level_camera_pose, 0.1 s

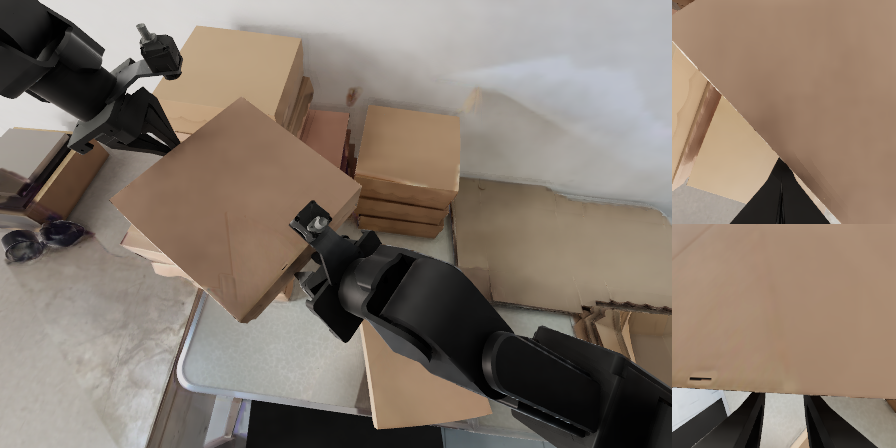R -33 352 139, -63 63 45, 59 1 81, 29. L -203 281 269, 44 90 5, 14 -1 -99, 0. Base. Camera 692, 0 86 50, 100 0 0
R492588285437563545559501581029 L449570317544590505514499401000 B500500500

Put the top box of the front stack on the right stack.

R496587284434563542556503583030 L454570318543590508519500402000
